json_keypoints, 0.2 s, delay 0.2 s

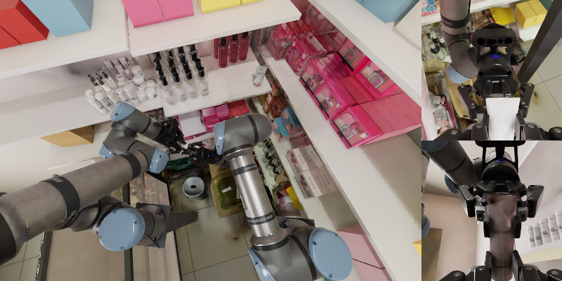R 338 196 -67, 0 84 54, 100 1 -1, 26. L 339 185 -28, -4 -55 -83, -100 2 3, 29. Camera 76 2 650, 41 9 -91, 9 -99 -6
{"right": {"points": [338.3, 95.1, -132.7, 314.9, 195.7, -67.3, 360.7, 196.1, -67.7]}, "left": {"points": [343.3, 250.5, 72.6, 314.0, 185.2, -26.8, 363.0, 184.1, -28.4]}}

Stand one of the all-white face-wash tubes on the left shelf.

{"right": {"points": [338.5, 95.1, -132.8, 302.7, 195.4, -67.4, 372.9, 196.2, -67.7]}, "left": {"points": [342.3, 250.2, 71.7, 327.6, 185.3, -28.7, 347.7, 184.9, -29.3]}}
